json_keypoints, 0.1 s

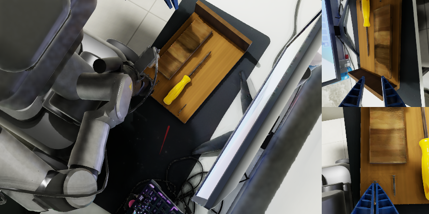R 180 124 35, 8 46 -89, 99 -16 0, 3. L 150 329 132, 69 -32 -65, -65 12 -75, 27. Camera 385 -123 1209, -10 16 -98, 85 52 0
{"right": {"points": [170.9, 69.0, 141.5, 168.9, 125.4, 35.0, 191.3, 121.8, 35.1]}, "left": {"points": [67.5, 368.0, 209.6, 134.9, 331.8, 114.2, 165.4, 326.4, 149.3]}}

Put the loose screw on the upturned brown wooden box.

{"right": {"points": [170.7, 69.5, 133.9, 170.3, 126.0, 27.5, 190.0, 122.8, 27.6]}, "left": {"points": [67.5, 368.2, 209.5, 134.6, 331.9, 113.8, 165.6, 326.4, 149.5]}}
